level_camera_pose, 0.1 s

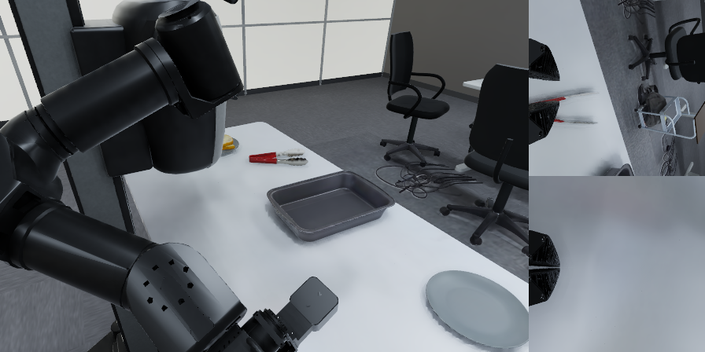R 24 558 295, 20 91 36, 65 15 -75, 0. L -115 367 1284, 82 57 2, 5 -3 -100, 21. Camera 624, 0 49 87, 100 0 0
R506639324520591536565515425000 L471592571582557502505497400021

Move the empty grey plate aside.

R514633326525591534573505432002 L471592571582557502505497400022
